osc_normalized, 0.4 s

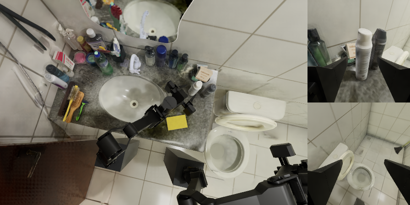R 158 -513 280, 35 -67 -66, -88 -47 1, 86. L 402 -117 118, 75 -62 -25, -63 -77 2, 61. Camera 148 9 927, 19 4 -98, 22 -98 0

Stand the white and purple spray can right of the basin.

[0.000, 0.000, 0.000, 0.000, 0.000, 0.000, -1.00, -0.160, 0.623, 0.073, 0.002, 0.009, 0.310, -0.46]
